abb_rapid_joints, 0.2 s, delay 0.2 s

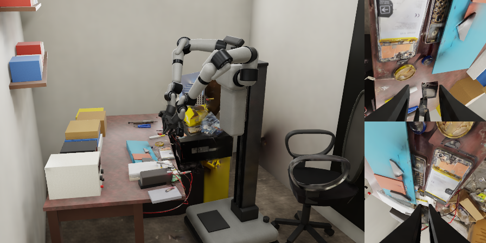R joints -96 28 -117 -104 -128 -15 -7, 392 -24 122, 44 36 -82, -88 1 -47, 8. L joints -96 26 -118 -102 -119 -14 -12, 396 18 112, 46 -35 -81, 88 11 46, 33. Camera 925 1694 822, -33 -88 -34, -94 35 0
T_ROB_R: MoveAbsJ [-96.1,28.4,-116.6,-104.3,-127.9,-15.2,-7.2], vmax, fine, tool0;
T_ROB_R: g_MoveTo 8.0;
T_ROB_L: MoveAbsJ [-95.9,25.5,-118.2,-102.4,-119.2,-13.8,-12.0], vmax, fine, tool0;
T_ROB_L: g_MoveTo 33.4;

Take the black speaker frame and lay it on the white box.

T_ROB_R: g_MoveTo 0.0;
T_ROB_L: MoveAbsJ [-95.7,25.5,-118.1,-102.2,-119.1,-13.8,-12.1], vmax, fine, tool0;
T_ROB_L: g_MoveTo 30.8;
